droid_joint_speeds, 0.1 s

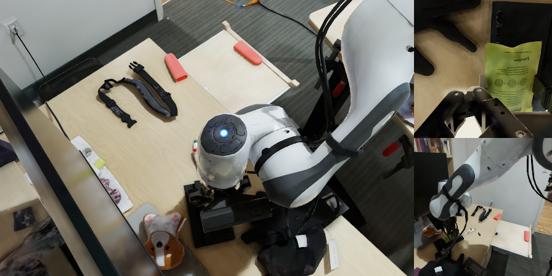R joints 17 49 -13 -91 15 139 101, 688 76 59, 1 2 -100, 98 -22 1, 56. Camera 808 257 832, -20 -40 -89, -89 46 0

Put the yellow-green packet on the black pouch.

[-0.01, 0.11, 0.00, 0.15, 0.01, -0.06, 0.05, 0.82]
